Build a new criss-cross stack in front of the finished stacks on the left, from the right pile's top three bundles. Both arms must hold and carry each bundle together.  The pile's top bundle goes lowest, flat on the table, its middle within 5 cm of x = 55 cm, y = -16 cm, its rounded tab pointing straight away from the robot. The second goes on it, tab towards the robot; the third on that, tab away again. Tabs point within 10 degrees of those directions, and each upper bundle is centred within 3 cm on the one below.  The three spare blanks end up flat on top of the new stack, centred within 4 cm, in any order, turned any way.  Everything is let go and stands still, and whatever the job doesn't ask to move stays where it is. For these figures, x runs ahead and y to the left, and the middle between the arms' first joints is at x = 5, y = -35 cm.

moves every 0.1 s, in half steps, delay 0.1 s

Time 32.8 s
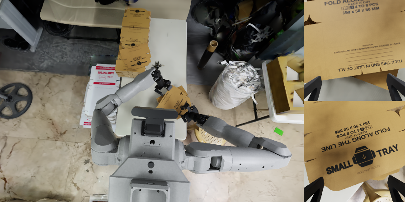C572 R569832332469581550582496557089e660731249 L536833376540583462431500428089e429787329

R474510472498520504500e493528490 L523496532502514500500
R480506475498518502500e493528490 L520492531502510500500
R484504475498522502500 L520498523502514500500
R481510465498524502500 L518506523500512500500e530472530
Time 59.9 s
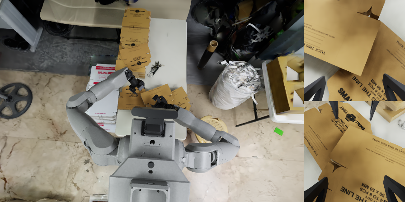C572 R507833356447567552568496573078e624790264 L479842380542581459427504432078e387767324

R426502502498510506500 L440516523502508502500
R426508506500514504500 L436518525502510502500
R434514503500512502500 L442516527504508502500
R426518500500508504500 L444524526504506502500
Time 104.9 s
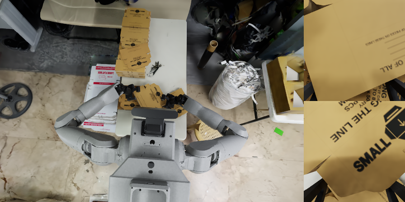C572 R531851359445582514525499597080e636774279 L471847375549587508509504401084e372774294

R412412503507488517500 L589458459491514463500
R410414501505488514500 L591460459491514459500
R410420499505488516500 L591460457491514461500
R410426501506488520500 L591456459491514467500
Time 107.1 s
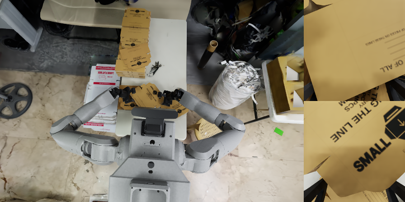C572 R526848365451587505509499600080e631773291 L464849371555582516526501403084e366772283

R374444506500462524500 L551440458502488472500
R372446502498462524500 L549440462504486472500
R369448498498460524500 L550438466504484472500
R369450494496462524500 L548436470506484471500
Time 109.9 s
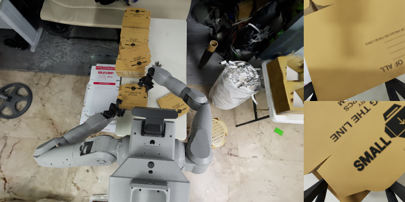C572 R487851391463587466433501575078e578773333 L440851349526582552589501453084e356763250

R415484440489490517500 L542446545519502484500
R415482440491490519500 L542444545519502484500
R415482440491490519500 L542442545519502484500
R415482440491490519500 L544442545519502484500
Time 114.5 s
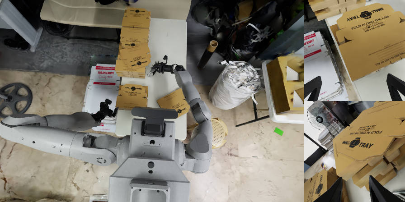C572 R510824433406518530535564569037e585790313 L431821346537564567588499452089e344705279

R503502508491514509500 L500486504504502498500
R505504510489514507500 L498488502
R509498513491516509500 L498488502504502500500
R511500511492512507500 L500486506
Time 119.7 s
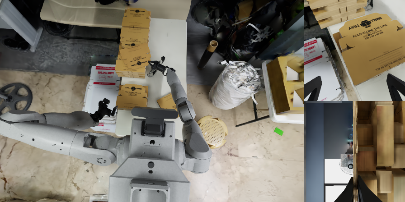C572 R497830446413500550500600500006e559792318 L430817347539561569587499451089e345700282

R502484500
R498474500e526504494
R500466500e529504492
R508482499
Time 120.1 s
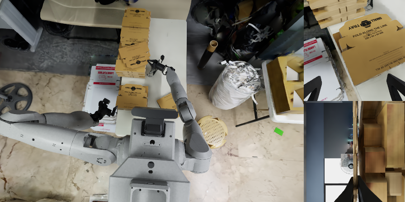C572 R495826445413501549501600499006e561792317 L430817347539561569587499451089e345700282

R512488503
R504496500
R500496500
R500496500
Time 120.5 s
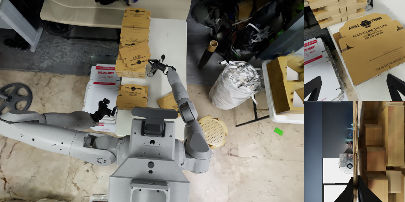C572 R497825446413502549502600500006e563792317 L430817347539561569587499451089e345700282

hold
hold
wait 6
R500498472500496500495
R498496444500494500495
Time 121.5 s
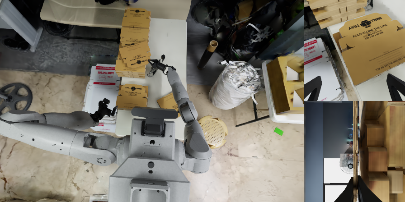C572 R496824445413501549501600501006e565794314 L430817347539561569587499451089e345700282

R498502422500490500495
R505516415498490498495e557534435
R508516421498492496495e562526443
R510510425500492496495
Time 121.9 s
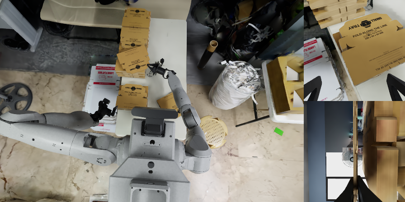C572 R495824429409501542501600500006e572800304 L430817347539561569587499451089e345700282

R511502429500492498495
R502504426500490500495
R498504424500490500495e559506459
R500510420500490498495e567500461
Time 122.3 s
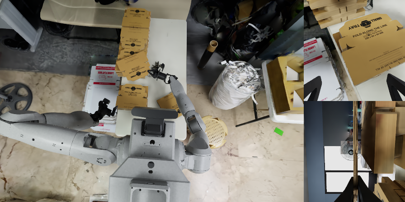C572 R495822416407499538499600501006e581803295 L430817347539561569587499451089e345700282

R506510423500490496495
R517504434500494498495
R506506427500492498495e557494463
R500508424498492498495e560490467
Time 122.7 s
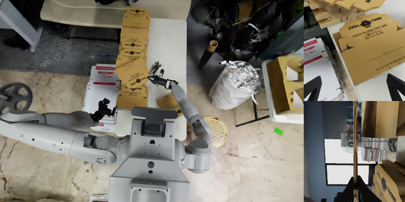C572 R495823401405500532500600501006e591803287 L430817347539561569587499451089e345700282

R500510422500490496495
R511506431500492498495
R507510429500492498495
R502524426498492494495e550484476
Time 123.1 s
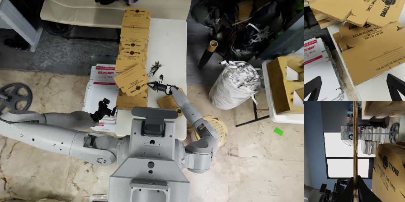C572 R495823387403500526500600501006e600802281 L430817347539561569587499451089e345700282

R498534424497490492495e551480480
R505536431499490492495
R513528455501494492495
R505530460499496492495
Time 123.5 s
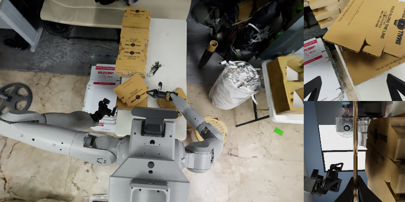C572 R495830374402505520505600500006e607800276 L430817347539561569587499451089e345700282

R501534462497496492495e526486498
R498528472498498494495e523484508
R503526490
R509514513
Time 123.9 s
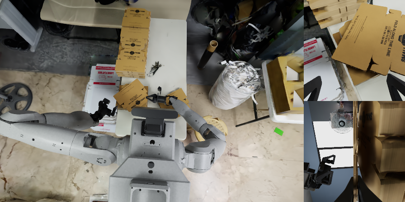C572 R494837365402509517509600497006e610798275 L430817347539561569587499451089e345700282

R505510518
R500518506
R498516500e503492518
R496512500e508488521
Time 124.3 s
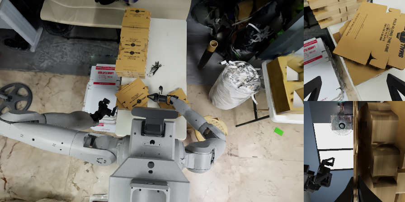C572 R495839368402508518508600498006e610798276 L430817347539561569587499451089e345700282

R502506504502498498515
R509504511502500498515
R509510507502500498533
R504516504500500498522
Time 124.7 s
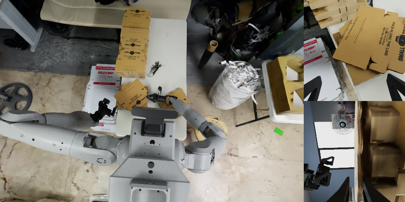C572 R494839368402507518507600498028e610797278 L430817347539561569587499451089e345700282

R502516502500500498530
R500516502500500498520e505492514
R498510500500500498511e505492514
R500506504
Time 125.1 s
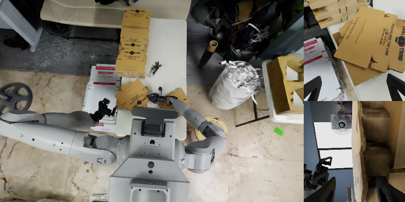C572 R494842367402508517508600498057e611797279 L430817347539561569587499451089e345700282

R505500510
R504502506
R502504502
R502504502
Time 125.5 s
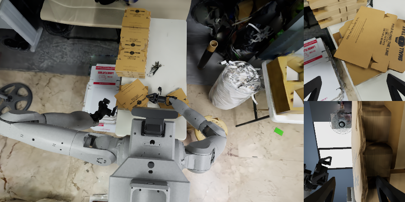C572 R494842368402508517508600498057e611796280 L430817347539561569587499451089e345700282

R502504502
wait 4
R514500497
R528498496
R553502490
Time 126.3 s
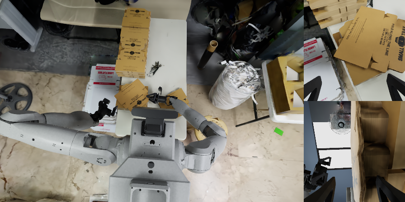C572 R497842368402509518509600498057e613795279 L430817347539561569587499451089e345700282

R571500486
R557502488
R557494486500500500517
R557484482500498500517
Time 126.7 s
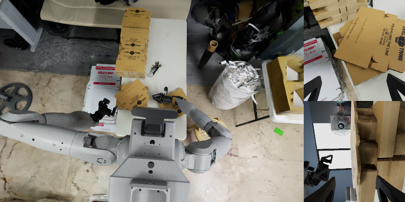C572 R509841368402509519509600499063e620791277 L430817347539561569587499451089e345700282

R545480482500498502510e541468491
R545472488500500500518
R545460488498500498517
R534444493500500500510
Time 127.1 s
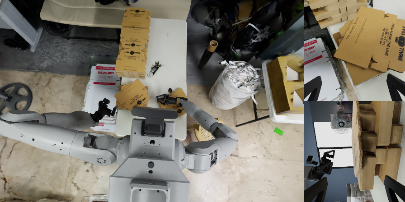C572 R517837364402509518509600498088e627786274 L430817347539561569587499451089e345700282

R524450498
R510476495
R502492494
R496498494
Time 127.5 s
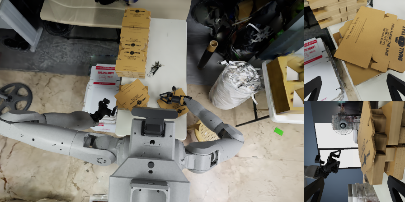C572 R521830365402509519509600499089e632781273 L430817347539561569587499451089e345700282

R496500494
R496500494
R496500494
R496500496
R496500498
R498500498
hold
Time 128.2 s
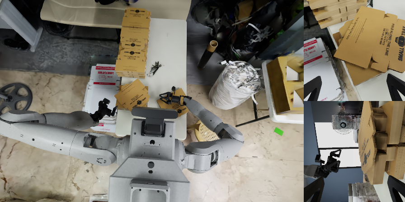C572 R521830364402509518509600499089e632781273 L430817347539561569587499451089e345700282

hold
hold
hold
hold
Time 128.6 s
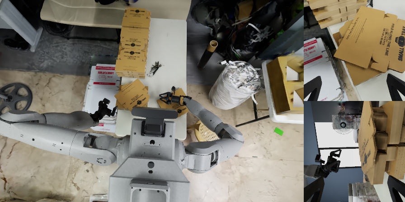C572 R521830364402509518509600499089e632781273 L430817347539561569587499451089e345700282

hold
hold
hold
hold
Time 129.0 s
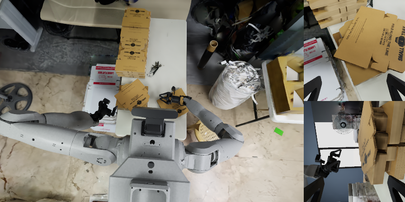C572 R521830364402509518509600499089e632781273 L430817347539561569587499451089e345700282

hold
hold
hold
hold
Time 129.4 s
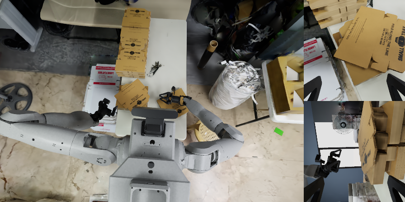C572 R521830364402509518509600499089e632781273 L430817347539561569587499451089e345700282

done
